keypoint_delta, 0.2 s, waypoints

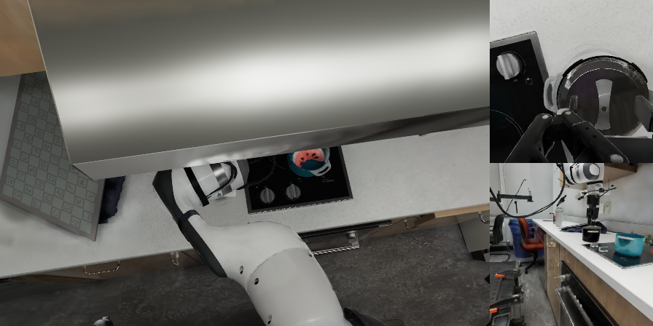R -90 981 293, 1 100 -2, -100 1 6, 67. Camera 1084, 0 95 31, 100 1 0

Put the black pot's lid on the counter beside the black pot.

R503500503457501507538499503
